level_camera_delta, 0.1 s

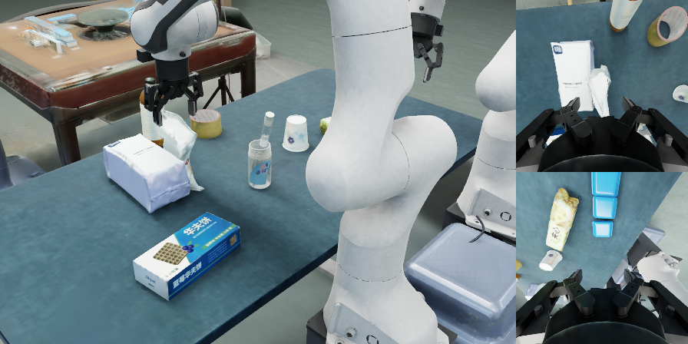R 394 546 1388, -23 88 -41, 88 0 -48, 85. L -195 576 1203, -1 100 -1, 77 1 64, 85. Camera 758, 0 52 86, 100 0 0

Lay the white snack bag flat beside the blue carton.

R500500500500500500499 L499523502501501499496
